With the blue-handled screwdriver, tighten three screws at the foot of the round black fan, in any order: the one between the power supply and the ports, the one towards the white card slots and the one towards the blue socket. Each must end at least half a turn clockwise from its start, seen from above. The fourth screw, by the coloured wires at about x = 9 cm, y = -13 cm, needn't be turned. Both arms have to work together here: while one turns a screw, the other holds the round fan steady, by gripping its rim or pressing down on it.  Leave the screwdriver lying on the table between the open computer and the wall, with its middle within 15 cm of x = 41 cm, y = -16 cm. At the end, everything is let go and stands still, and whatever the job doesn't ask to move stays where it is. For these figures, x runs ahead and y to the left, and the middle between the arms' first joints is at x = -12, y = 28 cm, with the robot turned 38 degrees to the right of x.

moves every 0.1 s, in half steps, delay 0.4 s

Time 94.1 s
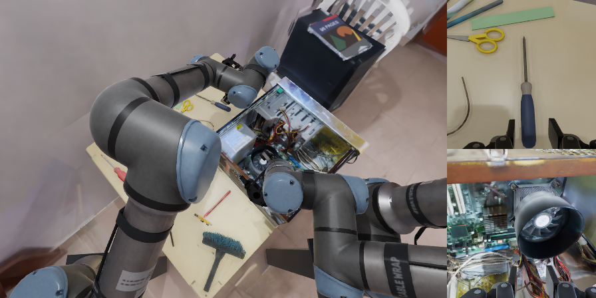C567 R552676314524583550433477570034 L509701396463591520549500587038

done
